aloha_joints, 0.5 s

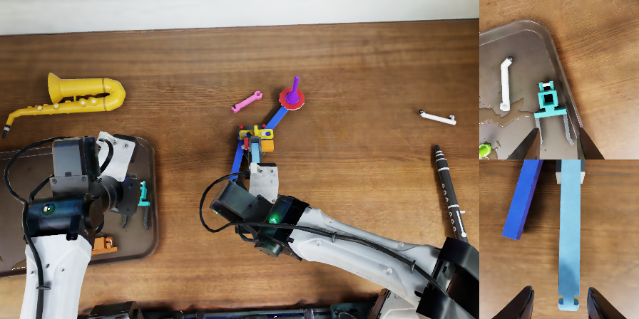R joints 56 90 55 -39 21 56, 229 -9 92, 44 3 -90, 0 -100 -3, 36. L joints 3 62 51 -50 8 16, 265 239 173, 47 -11 -87, -24 -97 0, 25. Camera 27 35 890, 36 -1 -93, -4 -100 0
[0.056, 1.082, 0.890, -0.877, 0.146, 0.271, 0.27, 0.982, 1.571, 0.961, -0.674, 0.365, 0.972, 0.39]

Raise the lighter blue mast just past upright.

[0.056, 1.082, 0.890, -0.877, 0.146, 0.271, 0.27, 0.953, 1.640, 0.933, -0.608, 0.355, 0.933, 0.39]
